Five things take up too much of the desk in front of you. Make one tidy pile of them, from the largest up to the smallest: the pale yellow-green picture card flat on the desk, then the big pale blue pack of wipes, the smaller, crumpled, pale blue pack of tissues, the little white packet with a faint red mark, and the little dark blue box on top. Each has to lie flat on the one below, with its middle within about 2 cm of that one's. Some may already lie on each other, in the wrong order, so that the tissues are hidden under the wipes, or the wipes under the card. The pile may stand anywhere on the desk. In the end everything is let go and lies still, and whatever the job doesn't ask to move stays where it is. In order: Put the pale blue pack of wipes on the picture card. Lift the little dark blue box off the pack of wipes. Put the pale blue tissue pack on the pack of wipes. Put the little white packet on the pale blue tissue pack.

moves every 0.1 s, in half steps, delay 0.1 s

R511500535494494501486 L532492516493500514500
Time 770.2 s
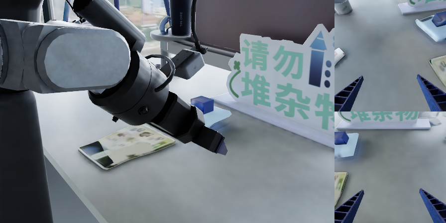C522 R517572394557560556568503427104e434509313 L453573483571559538547500412104e352511426

R520498569486486503486 L566482534485500527500
R534488608489474504473 L582470531478500541495
R539488623489466508480 L570482513469500557495e693624682
R541488626489458506470e693576560 L572484494461496571493e753592705
R543488624487454507479e698546573 L577482487459494582495e749454883
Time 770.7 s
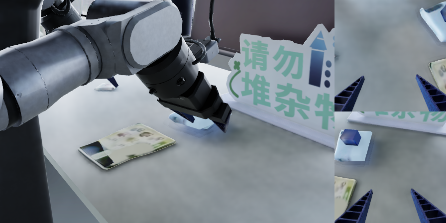C522 R523573415541570559582501443067e456526324 L464575485550583525548498412098e374529444

R544492622485450505470 L600476480456480584492e775366878
R547490623486448501479 L588476513463466599494e802326781
R546504617486448501470 L582472543471436591493e776336657
R541516616486446501479 L591462545476412574495e733360564
R532540577490454500478 L591464527481402547494e659402511
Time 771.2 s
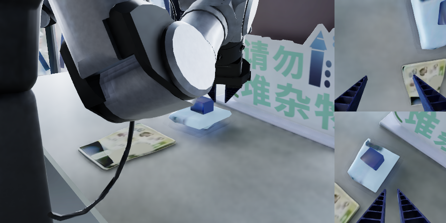C522 R532573447507579561599500488018e498528347 L484575476505600494564493423087e419519489

R521556545494464499487 L580478501483404526500e596444489
R509542513494482501500 L556496493491422508500
R503510504 L541506490494426501500
L535512489494426499500
L527518491494426501500e482510503
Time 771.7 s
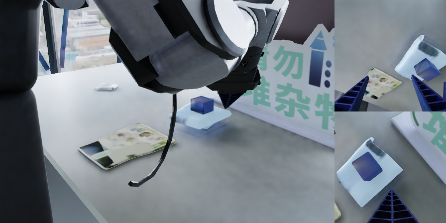C522 R535580456494581558600500509000e508523360 L501572477499598482600500494083e438509489

L522520489496428499494e475514507
L516522497500430500494
L509524496500428500500
L511522492498428498500
L507520493497434496500
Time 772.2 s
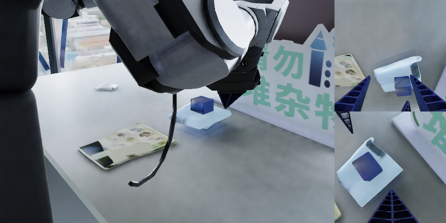C522 R535580456494581558600500509000e508523360 L506578476512598484580500560077e432515487

L505518493500440498500
L503508493500468498500e487510496
L503500493498494498500e495498507
hold
hold
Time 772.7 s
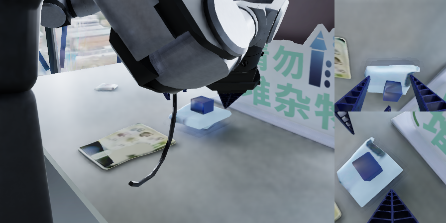C522 R535580456494581558600500509000e508523360 L507581475517598488556500583077e428520485

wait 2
R500516500 L500522498
R498530498 L497544496
R495538497 L493554493
R497538496 L497550495
R498534498 L506530491
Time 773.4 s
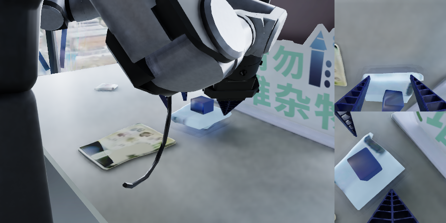C522 R535586456494581558600500510000e507524360 L507588475518598488556500583077e428521483

R498532500 L512514487
R495520503 L520502486
R489510504 L520500486
R491504504 L513500491
R496502501 L505500497
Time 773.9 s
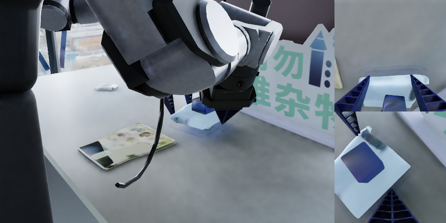C522 R534591456494581558600500510000e505525361 L510591472517598488556500583077e431521481

hold
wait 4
R496498503 L503500495
R495498505 L505500495
R495500505 L503500495
R495498503 L503498495
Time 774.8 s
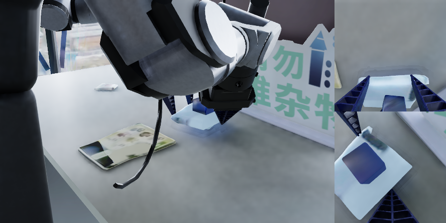C522 R534591456495581558600500509000e505525361 L511591472517598488556500583077e431521480

R495498503 L503498495
R495498503 L503498495
R495498503 L503498495
R495500503 L504498497
R495500503 L504498497
R495500503 L504498497
R495496505 L503498495
R493494505 L505498495
R488476502 L500480492
R484458499 L494460491
R457466478502502500500 L468466472500504498500
R431484459 L442484452
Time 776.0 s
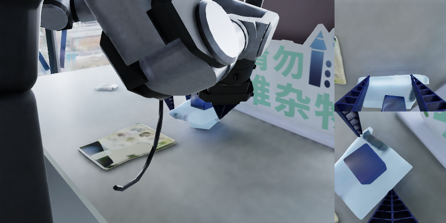C522 R531586455495582558600500508000e504526358 L509587470516598489556500583077e430521481

R412498448502502502500 L426498443500506498500
R412498448502504502500 L426498445500508498500e432520505
R412498446 L426498443500506498500e436516505
R412498448500502500500 L426498443500506498500
R412500448 L425500441500506498500
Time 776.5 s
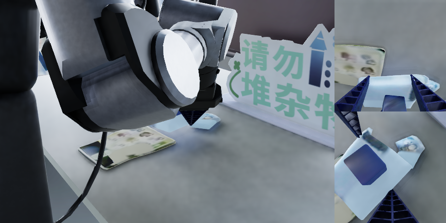C522 R512586441498582558600499503000e491530341 L490587457516598489559500581077e414527481

R412500448502502502500 L423500442498506498500
R412500448503504504500 L426500443498508498500
R412500448 L426500445500506500500
R434512464502502502500 L445512458500504500500e457498500
R455524478 L466526472498504498500e468496504
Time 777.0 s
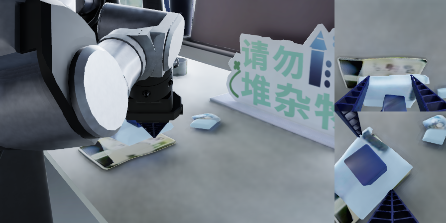C522 R492587427501582558600499500000e475529327 L471588444516598488562500578077e399530478

R476514493 L485516487
R486504501 L495504493
R493498505 L502498498
R495498505 L502498498
R495498503 L501498496
R495498503 L501498496
R495498505 L501498496
R493498505 L501498496
R495504503 L503502493
R496508501500496502500 L502508491500498500500
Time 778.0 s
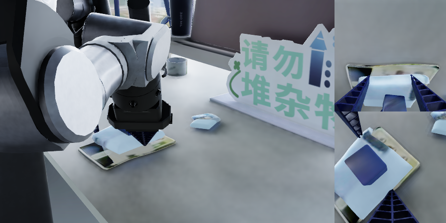C522 R489590424501581558600499499000e470528323 L468591442516598488563500578077e396529478

R496512499 L502512489
R498512502502496500500 L504512491498496498500
R505506497 L496506499
R508500490 L486500503
R516498489 L482498512
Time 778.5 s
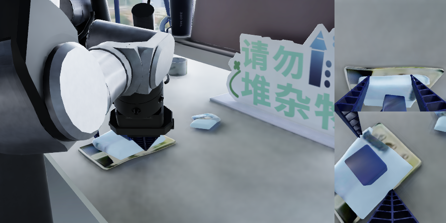C522 R489592424499581559600500501000e472527322 L468593441516598487561500579077e395530478

R522498486 L481500518
R515474491498494498514 L487472515
R508448498498490498507 L494444509502502502500
R502428510502470498524 L509416525507522505500
R493424514500450498520 L517400544512540510500
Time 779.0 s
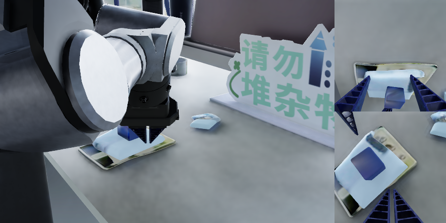C522 R490585422493581558600502509012e478526322 L465585442514598486564501577077e395527481

R484440532499444494536 L539428582516550507506e592434586
R469460547501442494525 L550464606515554505506e575416589
R458486547500446498531 L550492629520554506508
R462502544500452498520 L549500623518556507505
R480508524498474498510 L546504619518558507507
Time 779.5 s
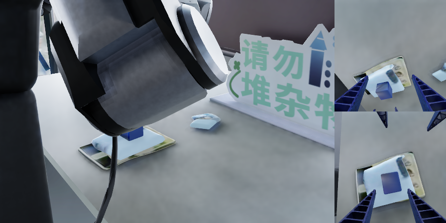C522 R481574431467581548583501556064e499525334 L475573464503600494594499535085e414512498

R499504506 L546504619517560505505e540430537
R504502497 L537504605513550502505e529438531
R504502499 L529502594513542502500
R504502499 L512502551507522503500
L502500520
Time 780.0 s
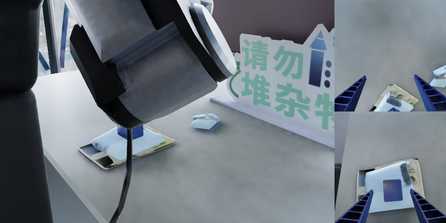C522 R479575433464582545579501562070e501525340 L485573488501600504599500487093e422500504

L495502507
L497500507
L497500505
L495500505
L497500505
L497500505
hold
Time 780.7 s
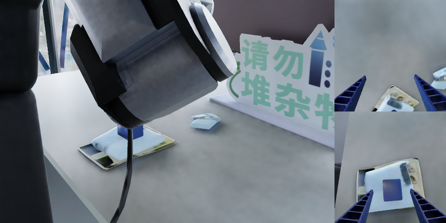C522 R479575433464582545579501562070e501525340 L485573489501600505599500487093e423499504

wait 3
R499528504500494500500
R497558507500488500500
R495556503500494500500
R496542499
R493522497498500502494 Le501486506
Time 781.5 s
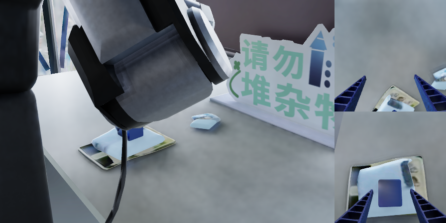C522 R480584434463582543575499566070e500526341 L485573489500600505599500487093e423499504

R496508499498500502494 Le501486506
R496500503500500502488
R496498503500500500488
R496498503500500500488
R496498501502500500488
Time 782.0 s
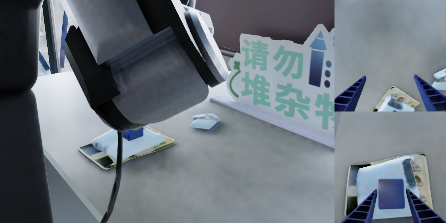C522 R479586434463582543576500566053e499526340 L485573490500600505599500487093e423498505

R498500500500500500488
R500502498500500500488
R500500500500500500488
R500500500500500500488
R500500500500500500494
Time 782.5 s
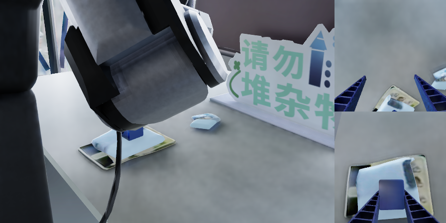C522 R479586434463582543575500566040e499526340 L485573489500600505599500487093e423498505

R500500500500500500494
R504468497500506500494
R507434495500512500504
R549444462502524500500 L533508479504512499500
R590470427502532500500 L565516459508524498500
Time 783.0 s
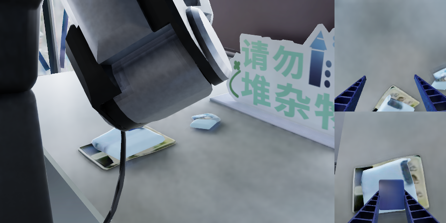C522 R481578432465582545580501560041e500525337 L486574489501600506599500485093e425498504

R608492409500536498500 L592524437513536495500
R607496414500536498500 L603528435519540494500
R606500410500538500500 L608530426523538491500
R606500410500538500500 L609528432524536489500
R596502418498532498500 L592526439520528490500
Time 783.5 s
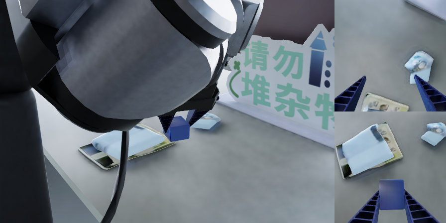C522 R507576410481582555595501532040e496513314 L511580473511597520589499455093e446500489

R584500430500528498500 L578520452518520490500
R547500460500516500500 L540512476511510496500
R517502484 L509504494
L499502504
hold
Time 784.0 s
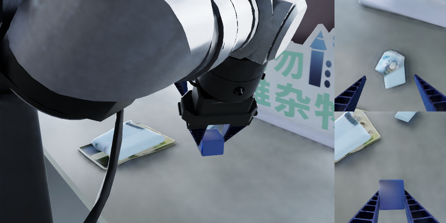C522 R520576399490582556599501517040e493507306 L524584465519594528583500444093e456501475

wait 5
L505528505
L508558511
L500558508
L497544505
L498522500500502500494
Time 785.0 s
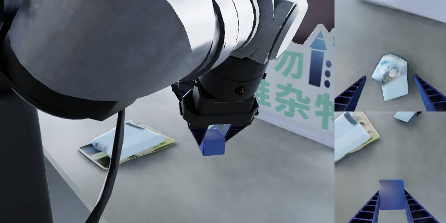C522 R521576399490582556599500517041e493507306 L525593466519594528583500444093e456504471

L498508500500500500494
L500500500500500500488
L500500500500500500488
L500500500500500500488
L500500500500500500488
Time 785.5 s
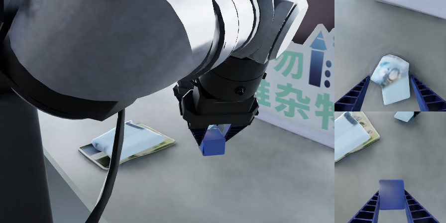C522 R521576399490582556599500517041e493507306 L525595466519594528583500444077e456505470

L500500500500500500488
L500500500500500500488
L500500500500500500488
L500500500500500500494
L500500500500500500494
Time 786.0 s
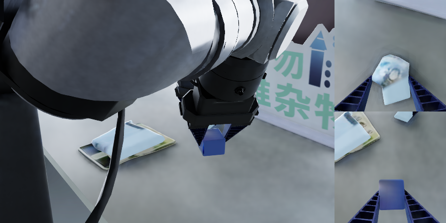C522 R521576399490582556599500517041e493507306 L525595466519594528583500444068e456504470

L500468500500506500494
L500436500500510500504
L471426477500518498500
L437434451498526498500
L407470431498532498500
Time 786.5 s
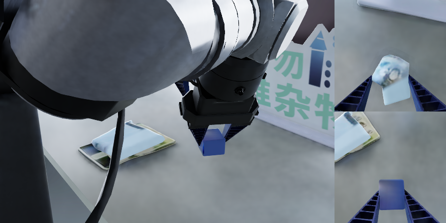C522 R521576399490582556599500517041e493507306 L520583464521594527578501437068e453502478

L393494425500532500500
L382506421498530502500
L387504424498530500500
L388506426498530500500
L390506426498528500500
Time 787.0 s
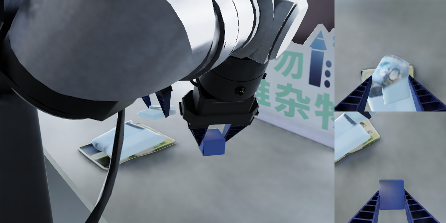C522 R521576399490582556599500517041e493507306 L493581445528594520558500419068e443506487

L416516445500522502500
L442526463498518502500
L472516483498508500500
L487506494
hold
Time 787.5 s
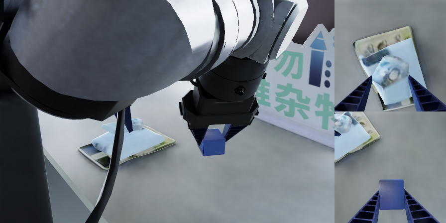C522 R521576399490582556599500517041e493507306 L478585435531594515546499411068e439510487

hold
hold
L500506500
L500512498
L502516498
L501516494e513494493
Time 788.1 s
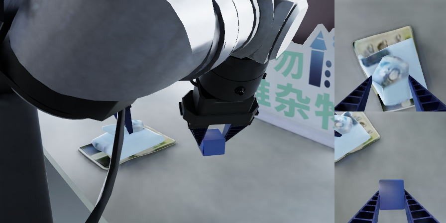C522 R521576399490582556599500517041e493507306 L478586435531594515546499411068e439511486

L501510496500502502523e513492495
L502502500502502500523
L502500500502500500514
L502500500
hold
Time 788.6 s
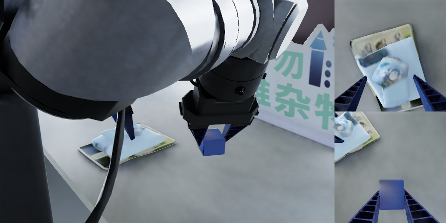C522 R521576399490582556599500517041e493507306 L478588435530594516546500411090e441510486

hold
hold
L500468508498498500500
L497438515
L486444564498488500500
L472464605498478502500
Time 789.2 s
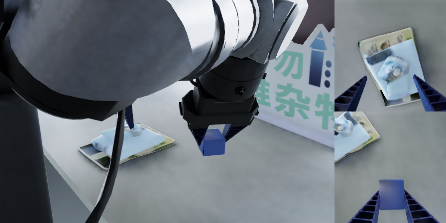C522 R521576399490582556599500517041e493507306 L477581438529594516548500412090e439506490

L464486627499474504500e419444587
L463496623495474503500e407444577
L462498628496472503500
L462500628497472505500
L462500628497472505500
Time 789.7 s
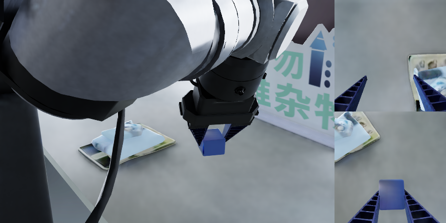C522 R521576399490582556599500517041e493507306 L468577471522596519567499426090e418492508

L463500634498468502500
L461502634498468502500e415460515
L461502634497468505500e428466506
L461502632496466503500
L464500638498466502500
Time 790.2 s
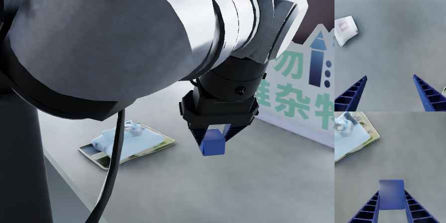C522 R521576399490582556599500517041e493507306 L459578504513597520584499446090e397480514

L461504634496466503500
L462506636498464502500
L468526608500470502500
L478542576500476500500
L486532531498486500500
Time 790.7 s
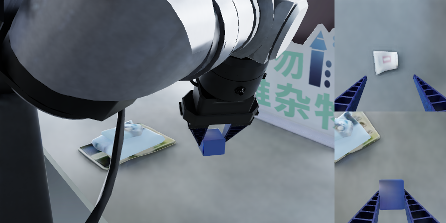C522 R521576399490582556599500517041e493507306 L451581535507598521596499471090e392476514

L490512510e498514498
L498504498
hold
hold
hold
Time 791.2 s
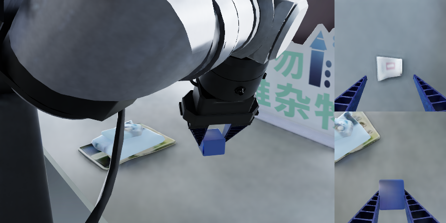C522 R521576399490582556599500517041e493507306 L450583537506598520597499476090e393480514

L496530499500502502500
L495560497500504502500
L495560495
L496542499
L498520500500500500494
L498506500498500500494
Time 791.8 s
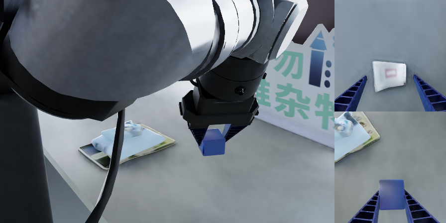C522 R521576399490582556599500517041e493507306 L450594537506598520596500474089e395486513

L498500502500500500488
L500500500500500500488
L502500498500500500488
L502500498500500500488
L502500498500500500488
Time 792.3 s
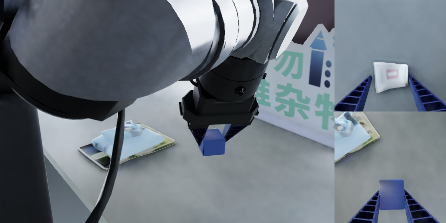C522 R521576399490582556599500517041e493507306 L449595537505598520596500474069e395486513

L502500498500500500488
L500500500500500500488
L500500500500500500488
L500500500500500498488
L500500500500500498494
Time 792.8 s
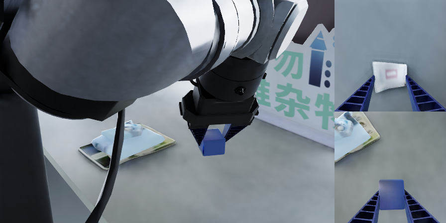C522 R521576399490582556599500517041e493507306 L450595537505598520596500474059e395486513

L498500500500500500494
L498470500500500500494
L500438500500500500504
L514414479
L522408447
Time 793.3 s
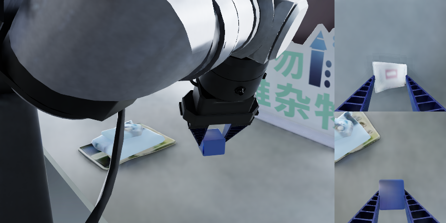C522 R521576399490582556599500517041e493507306 L449587536505598520597501474059e393482513

L533444408
L538480384
L539500368e528546497
L538500372e537558493
L538500370
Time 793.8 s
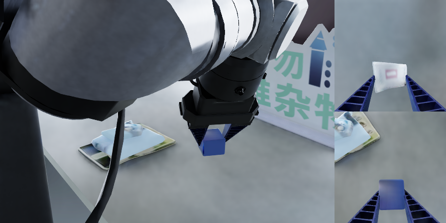C522 R521576399490582556599500517041e493507306 L457577510505598521597500475059e397482513

L536500373
L538500374
L536500375
L536500375
L536502375
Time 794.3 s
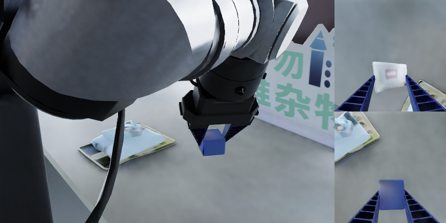C522 R521576399490582556599500517041e493507306 L466578477505598520597500475059e415497507

L536502375
L535502379
L536502381
L536504383e594506418
L526514415e572492439
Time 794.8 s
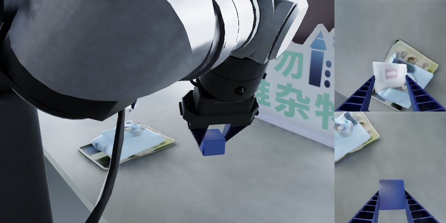C522 R521576399490582556599500517041e493507306 L475578444506598520597500474059e437509489

L520524447
L510518478
L505506493e509492496
Le507490503
L503500505
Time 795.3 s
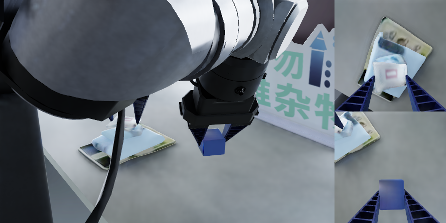C522 R521576399490582556599500517041e493507306 L478581433506598520596500473059e447509480

L501500504
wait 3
L500506502
L500512502
L498516502e513480506
L496516501e518474507
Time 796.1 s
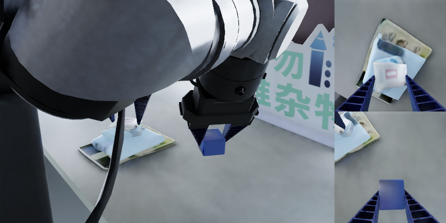C522 R521576399490582556599500517041e493507306 L478583434506598520597499474059e447508480

L501506504502502500522
L500502502500500500522
L500500500500500500513
hold
hold
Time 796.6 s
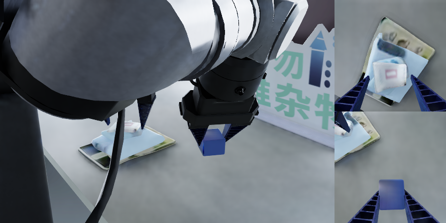C522 R521576399490582556599500517041e493507306 L478584434506598520596499474080e449504482

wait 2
L497472505
L494442509
R470500524 L483434546
R440498549 L467442580e468430584
R407494576 L457468604e441428595
R396494584 L455490611
